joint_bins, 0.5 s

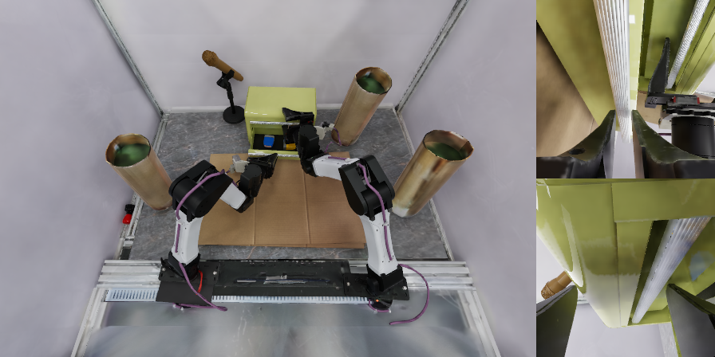R joints 30 132 83 43 17 91, 568 9 153, 97 23 -8, -8 -1 -100, 84. L joints -34 120 43 65 -23 -94, 440 51 71, 96 -18 -19, 19 -3 98, 13. Camera -98 6 853, 49 7 -87, 8 -100 -3

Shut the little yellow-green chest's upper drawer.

122 131 129 132 140 127 255 124 127 126 126 133 129 0
